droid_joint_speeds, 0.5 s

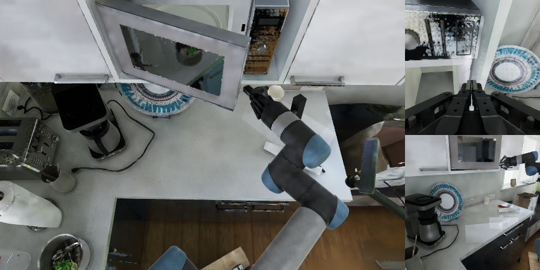R joints -224 -82 89 -146 -20 51, 670 -145 561, 84 49 -23, -20 -11 -97, 1. Camera 176 0 1220, 46 0 -89, 1 -100 0

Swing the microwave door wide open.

[0.06, -0.02, 0.00, 0.01, -0.05, 0.00, 1.00]
